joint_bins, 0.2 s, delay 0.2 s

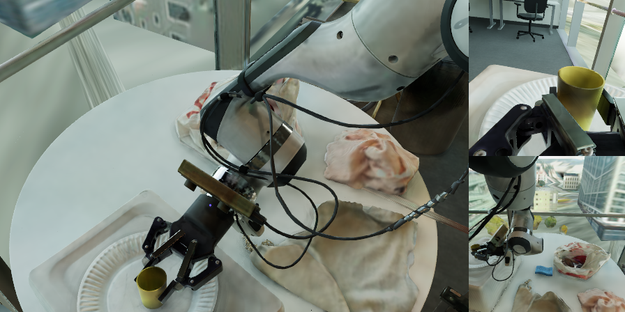R joints -10 49 22 -108 61 107 24, 468 333 204, -35 92 -19, 92 38 11, 41. Camera 139 389 813, 59 -37 -72, -53 -85 0

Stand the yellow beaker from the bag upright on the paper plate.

130 128 126 129 129 127 127 3
